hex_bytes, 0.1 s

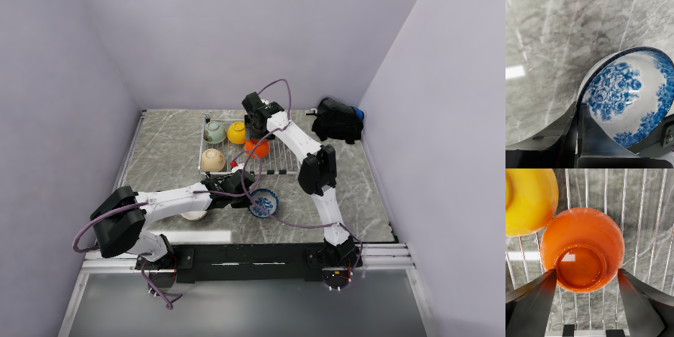R 42 734 588, 0 86 51, 100 -3 4, 68. L -1 785 317, 37 83 42, 92 -37 -7, 5. Camera 855, 2 86 51, 100 -2 0

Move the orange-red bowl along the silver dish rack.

7E08058127F97EB7FC3387F97ED81E8117FC7FBFFF
